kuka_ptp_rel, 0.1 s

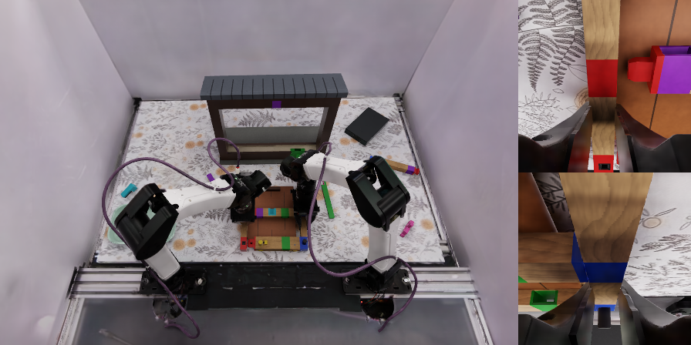R joints 39 112 71 -61 -10 38, 177 -101 21, -27 0 -96, -2 -100 0, 20. L joints -50 94 56 -42 -11 -47, 192 93 28, 25 0 -97, -1 -100 0, 20. Camera -179 23 949, 51 2 -86, 0 -100 -2

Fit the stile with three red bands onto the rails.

R: PTP_REL {A1 -0.01, A2 -0.16, A3 -0.23, A4 0.16, A5 -0.14, A6 -0.04}
R: GRIP(0.6)
L: PTP_REL {A1 -0.12, A2 0.15, A3 0.21, A4 -0.02, A5 -0.02, A6 -0.13}
L: GRIP(0.0)
